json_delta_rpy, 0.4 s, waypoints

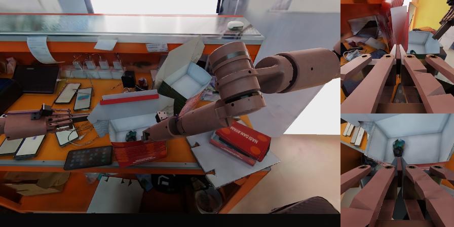R 347 79 164, 35 57 -74, 41 -81 -43, 0. L 413 268 191, 45 -84 -31, -88 -47 0, 0. Base. Head 0 46. Camera 58 0 575, 69 0 -72, 0 -100 0

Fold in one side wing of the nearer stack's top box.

{"right": {"position": {"x": 0.1, "y": 0.1, "z": 0.1}}, "left": {"position": {"x": -17.9, "y": -14.1, "z": -6.1}, "rotation": {"roll": 0.0, "pitch": 0.3, "yaw": 0.0}}, "head": {"pan": 0.0, "tilt": -0.1}}
